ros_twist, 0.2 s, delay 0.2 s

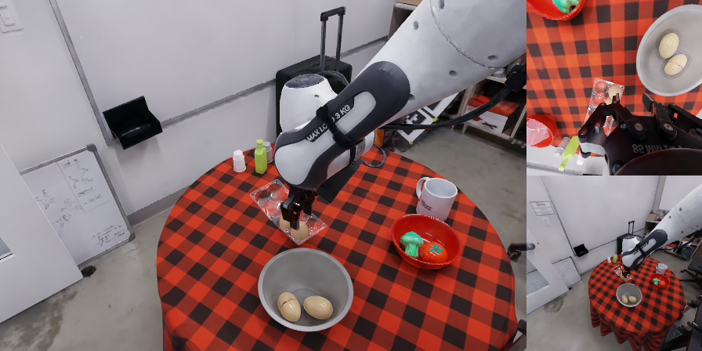R 669 43 130, 0 -1 -100, -20 98 -1, 56. Camera 288 468 721, 60 -50 -63, -67 -74 -4

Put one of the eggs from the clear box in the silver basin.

twist: {linear: {x: 0.058, y: -0.036, z: 0.009}, angular: {x: 0.00, y: 0.01, z: 0.02}}
gripper: {position: 0.056}
